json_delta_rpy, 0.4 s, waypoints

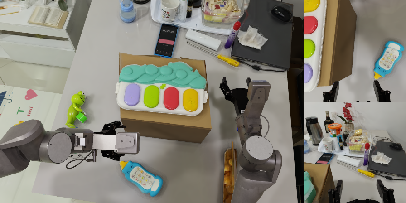R 573 -239 217, 96 12 -27, 12 -99 0, 70. L 330 92 219, 29 -43 -85, -96 -12 -27, 70. Camera 161 -24 927, 39 6 -92, 14 -99 0

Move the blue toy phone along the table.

{"left": {"position": {"x": -58.3, "y": -41.4, "z": -82.0}, "rotation": {"roll": 13.8, "pitch": 10.4, "yaw": -20.8}}}
